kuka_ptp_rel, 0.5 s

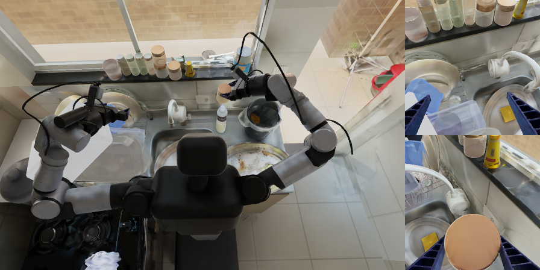R joints 68 -130 -99 -92 37 -54 53, 477 -136 515, 41 74 -53, 87 -49 -1, 64. L joints 42 94 108 -119 112 83 69, 336 327 598, 80 -19 -57, -25 -97 -2, 103. Camera -188 -35 1296, 48 1 -88, -2 -100 -2

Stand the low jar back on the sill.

R: PTP_REL {A1 -6.85, A2 -16.89, A3 2.65, A4 18.45, A5 6.44, A6 -0.46, A7 9.25}
R: GRIP(51.2)
